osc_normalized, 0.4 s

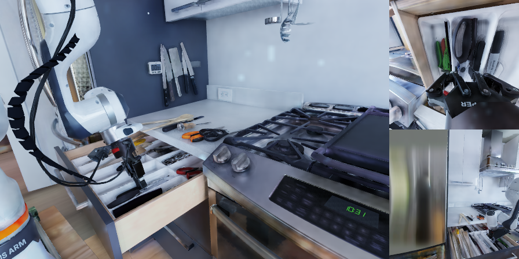R 353 99 -97, 11 -36 -93, 11 93 -35, 38. Camera 50 -499 318, 66 67 -34, 70 -71 -6

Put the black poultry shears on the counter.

[0.002, -0.022, -0.053, 0.000, 0.000, 0.000, 0.13]
